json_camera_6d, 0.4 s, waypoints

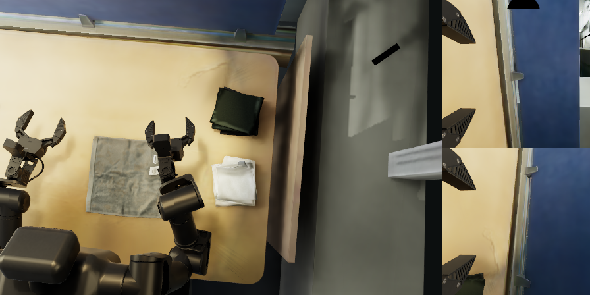R -178 -104 1283, -10 -78 62, 99 -10 3, 108. L -622 -131 1332, 23 -90 38, 97 25 0, 108. Camera 1435, 0 -13 -99
{"right": {"position": [-0.178, -0.104, 1.283], "rotation": [-0.040, -0.620, -0.784, 0.995, -0.101, 0.029], "gripper": 0.108}, "left": {"position": [-0.622, -0.131, 1.332], "rotation": [0.094, -0.368, -0.925, 0.969, 0.247, 0.001], "gripper": 0.108}}

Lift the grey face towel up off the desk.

{"right": {"position": [-0.320, -0.134, 1.230], "rotation": [-0.060, -0.522, -0.851, 0.923, -0.353, 0.151], "gripper": 0.108}, "left": {"position": [-0.622, -0.131, 1.332], "rotation": [0.094, -0.368, -0.925, 0.969, 0.247, 0.001], "gripper": 0.108}}
